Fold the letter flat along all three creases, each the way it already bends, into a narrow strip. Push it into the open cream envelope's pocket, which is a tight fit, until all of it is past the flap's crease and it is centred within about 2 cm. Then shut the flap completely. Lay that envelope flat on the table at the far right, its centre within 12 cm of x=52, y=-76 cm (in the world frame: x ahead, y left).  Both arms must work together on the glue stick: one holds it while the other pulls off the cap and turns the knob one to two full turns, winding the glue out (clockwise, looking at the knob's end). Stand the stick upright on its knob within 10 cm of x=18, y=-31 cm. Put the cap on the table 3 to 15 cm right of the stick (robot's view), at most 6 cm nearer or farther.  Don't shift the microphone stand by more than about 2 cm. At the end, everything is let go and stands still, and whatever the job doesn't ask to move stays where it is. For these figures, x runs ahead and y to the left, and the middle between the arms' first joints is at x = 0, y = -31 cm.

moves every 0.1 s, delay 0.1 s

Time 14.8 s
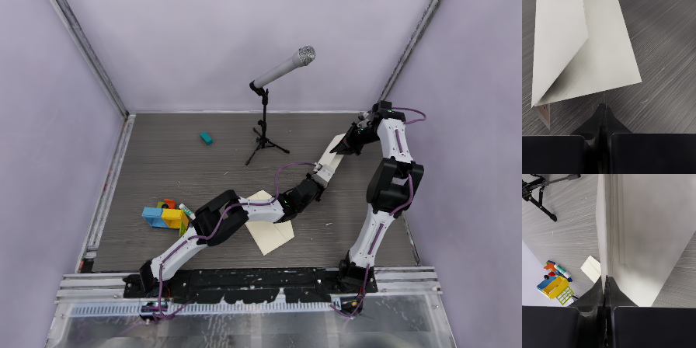C559 R571708399447579529569561460001 L565726379564521574575502434000

R499505500 L502482501502500496500
R499503500 L501492500
hold
L499508499
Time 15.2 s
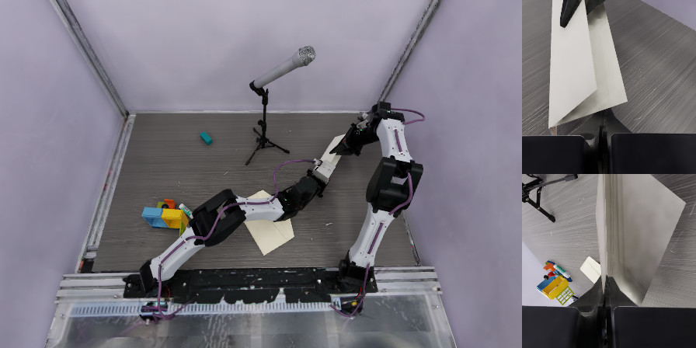C559 R571710400447580528569560459001 L566718380565514575575500434000

L499510499499500503500
L499509499499500503500
L499509500
L499509499
L499509499
L499509500
L499508500
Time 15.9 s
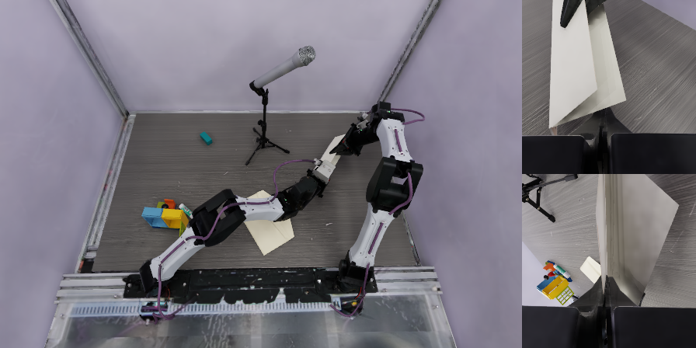C559 R571710400447580528569560459001 L566718380565515575576500435000

L499506499
L500505500
L500504500
L500504500
